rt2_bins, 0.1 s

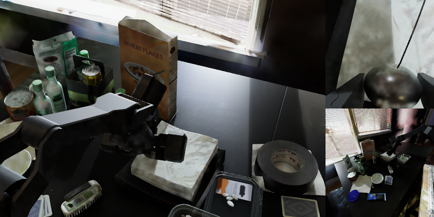R 523 -142 133, 47 -8 -88, -2 -100 8, 38. Camera -29 -301 762, 74 17 -65, 23 -97 1

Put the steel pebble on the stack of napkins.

0 131 119 127 128 128 141 155
